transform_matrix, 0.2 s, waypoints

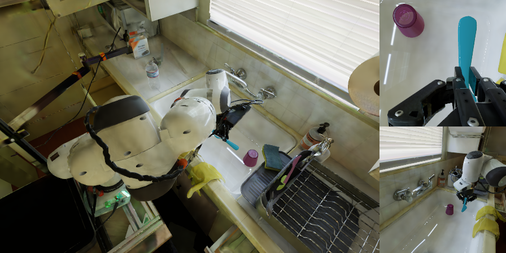R 512 -135 231, 5 -32 -94, -98 -21 2, 15. Camera 60 -463 1006, 36 50 -79, 81 -59 0
matrix: 0.199 -0.979 0.051 0.512 -0.923 -0.205 -0.325 -0.135 0.329 0.017 -0.944 0.231; gripper: 0.015

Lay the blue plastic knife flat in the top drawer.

matrix: 0.196 -0.979 0.057 0.513 -0.928 -0.203 -0.312 -0.128 0.317 0.009 -0.948 0.230; gripper: 0.000
